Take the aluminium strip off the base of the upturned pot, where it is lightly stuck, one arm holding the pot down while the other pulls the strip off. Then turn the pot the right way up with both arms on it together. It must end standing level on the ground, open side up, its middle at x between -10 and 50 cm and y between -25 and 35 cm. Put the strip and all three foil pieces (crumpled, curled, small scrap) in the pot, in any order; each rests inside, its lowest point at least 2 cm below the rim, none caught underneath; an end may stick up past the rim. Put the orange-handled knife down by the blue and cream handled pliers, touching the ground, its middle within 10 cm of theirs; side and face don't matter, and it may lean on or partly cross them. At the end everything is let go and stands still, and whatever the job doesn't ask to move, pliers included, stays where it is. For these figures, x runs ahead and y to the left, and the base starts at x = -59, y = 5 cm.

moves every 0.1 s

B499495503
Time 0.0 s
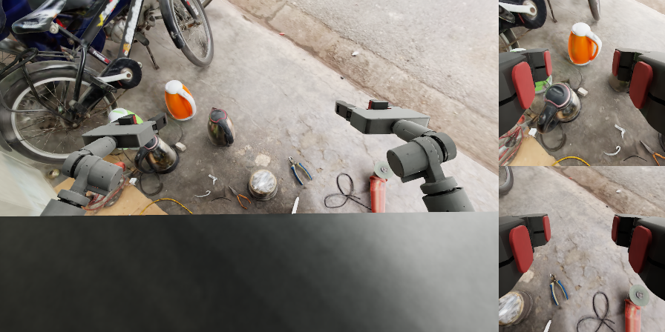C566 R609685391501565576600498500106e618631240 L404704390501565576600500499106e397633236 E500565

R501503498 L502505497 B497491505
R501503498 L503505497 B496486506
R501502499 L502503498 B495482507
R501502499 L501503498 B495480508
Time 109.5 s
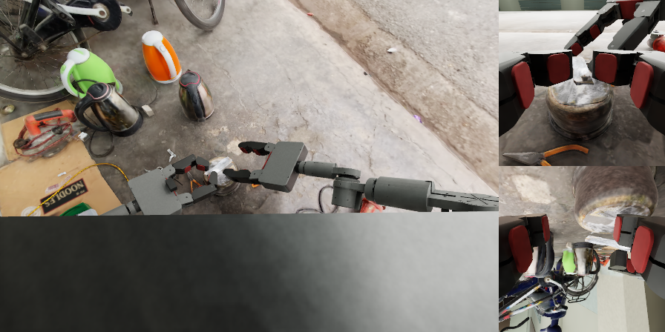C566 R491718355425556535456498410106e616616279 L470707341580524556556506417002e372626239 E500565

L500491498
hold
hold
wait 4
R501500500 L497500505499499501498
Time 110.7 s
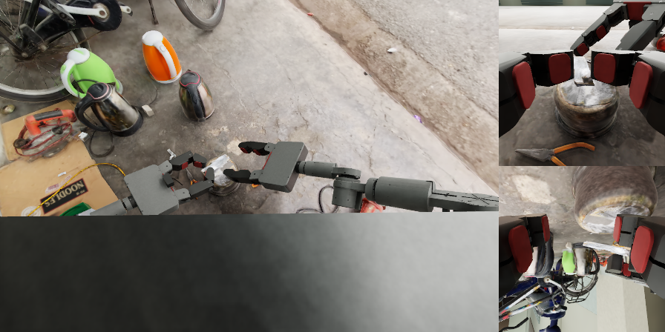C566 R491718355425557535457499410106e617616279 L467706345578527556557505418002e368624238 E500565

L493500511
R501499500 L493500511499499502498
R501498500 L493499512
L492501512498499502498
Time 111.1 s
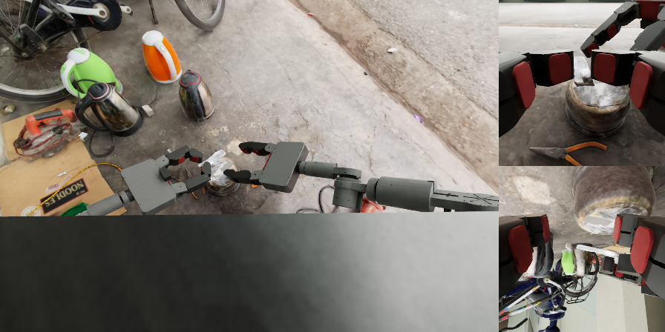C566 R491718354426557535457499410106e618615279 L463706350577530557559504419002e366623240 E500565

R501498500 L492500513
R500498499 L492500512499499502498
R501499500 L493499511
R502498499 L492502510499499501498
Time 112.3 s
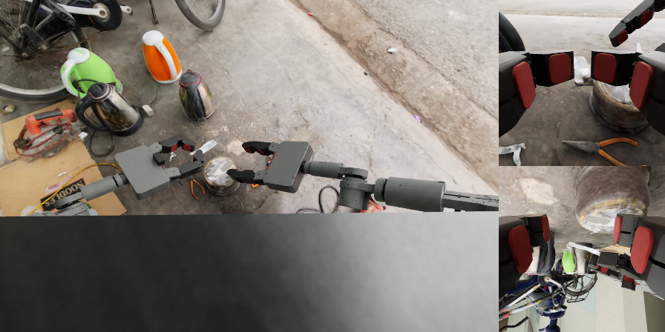C566 R495716354426557535457499410106e623615278 L454708363573537558561505421002e363619250 E500565

R504498498 L494505512499499502498
R504498498 L493506512498499502498
R503498499 L494505509
R504498499 L495507507499499501498
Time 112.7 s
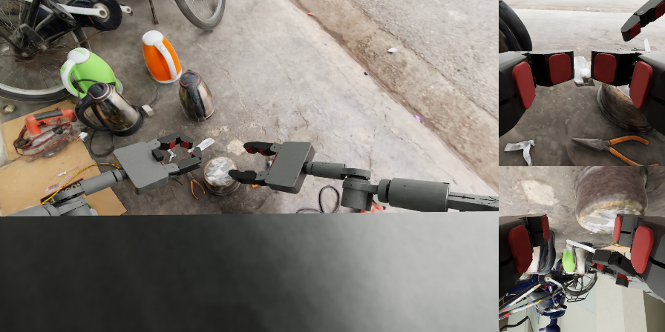C566 R496715353426557535457499410106e625615277 L451711367571540558562504421002e363619254 E500565

R505498497 L496509507
R506498497 L496510508499499502498
R506499497 L495510509
R506498498 L495511509499499502498
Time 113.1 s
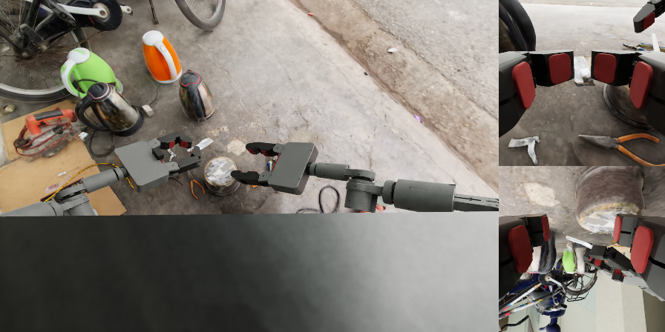C566 R499714352426557535457499410106e627614276 L449715370569542558563504422002e365619257 E500565

R504499499 L498506506
R504499498 L497507505499499501498
R505498497 L497511505
R507499497 L497513506499499501498
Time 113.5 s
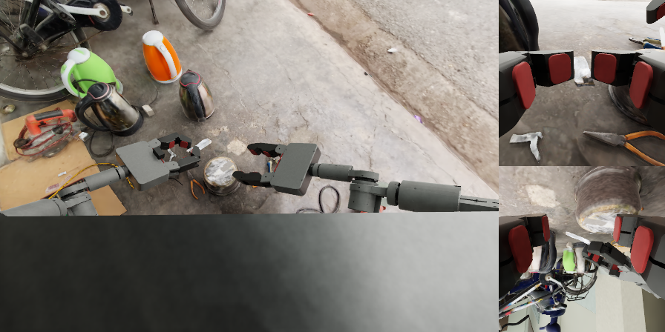C566 R501714351426557535457499410106e630614275 L447719372568545558564504423002e368619260 E500565

R507499497 L497512506499499502498
R507499497 L497512506
R504499498 L499507504
R506499498 L500506503
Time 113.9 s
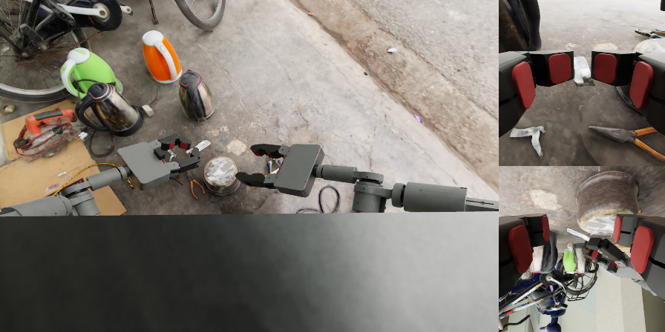C566 R503713349426558535457499410106e632614274 L446724374567546559564504424002e373619265 E500565

R508499496 L499509503
R510500496 L499510503
R508500496 L500508503e517499514
R507499497 L502506503e519498516
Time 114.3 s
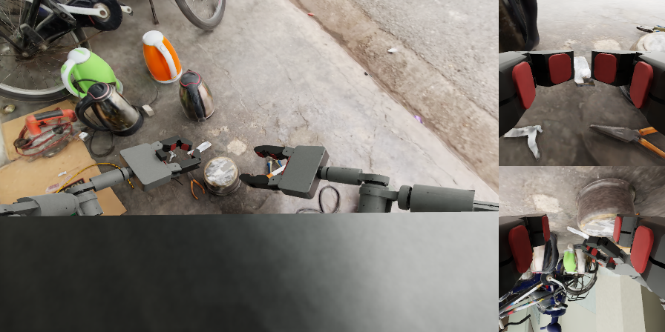C566 R507714348426558535457499410106e635613272 L446728374567547558564504424002e380619272 E500565

R506499497 L501505503e517498512
R506500498 L501506502e507505504
R505500498 L501506501
R504501498 L500508500
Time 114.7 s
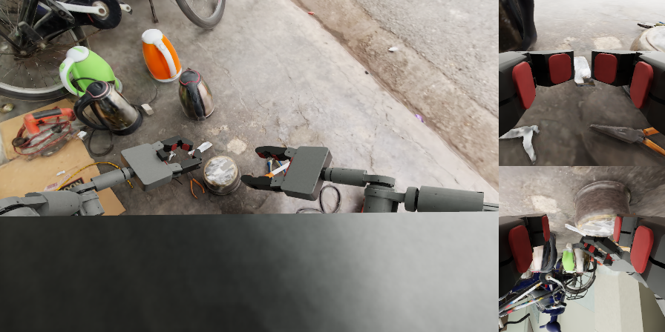C566 R504710345426557534457499410106e634611270 L443727373567546558564504423002e380617274 E500565

R504500498 L500505501
R503499499 L500504501
R503501499 L500505500
R502500499 L500504501
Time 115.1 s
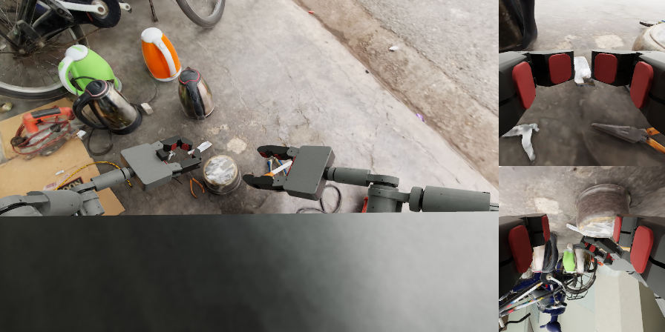C566 R505709342426557536456500410106e634611266 L441728372567546558564504423002e379617274 E500565

R502500499 L499504501
R503501500 L500505500
R503500499 L500504500
R502500499 L500504500
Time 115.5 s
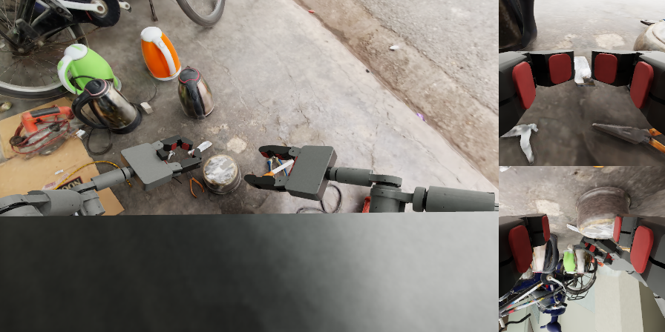C566 R506708342426558536456500410106e636610266 L442728372567546558564504423002e379617274 E500565

R502500499 L500504501
R503501499 L499505500
R503500499 L500504500
R502499499 L500504500
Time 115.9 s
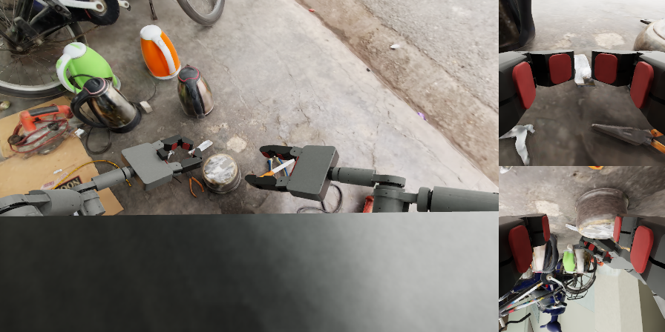C566 R509706342426558535457499410106e639609267 L443727373567546558564504423002e381617274 E500565

R502500499 L500505500
R503500500 L500504500
L499502501
hold
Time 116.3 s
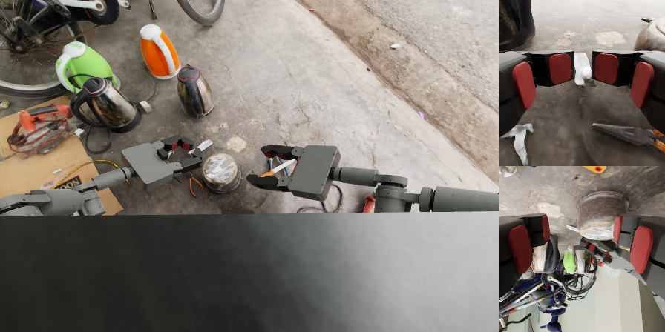C566 R510706342426558535457500410106e640608266 L443727373567546558564504424002e381617274 E500565

hold
hold
hold
hold
R503501495500498500500 L500500500500500500540
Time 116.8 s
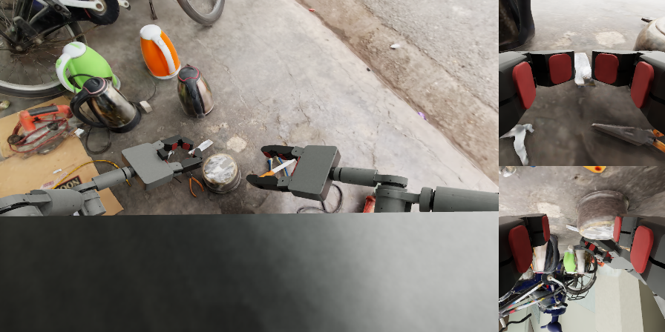C566 R510706342426558535457500410106e641608267 L443727373567546558564504423009e381617275 E500565

R507501491500495500500 L500499500500500500540
R510502491500494500500 L500496500500500500540
R510501492500494500500 L500494500499500500540
R509501492500494500500 L500490500499500500540
